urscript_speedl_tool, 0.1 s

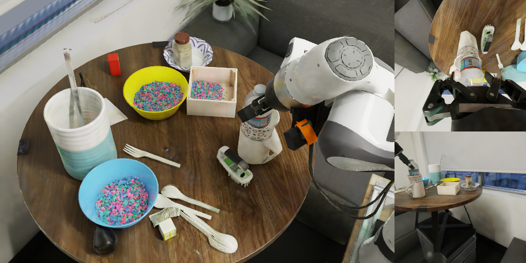R 142 707 655, -25 83 50, -83 8 -55, 89. Camera 888, 0 77 63, 100 0 0

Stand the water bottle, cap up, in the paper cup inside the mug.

speedl(in_tool([-0.003, -0.003, -0.020, 0.00, 0.00, 0.00]), a=5)
rq_move(1)
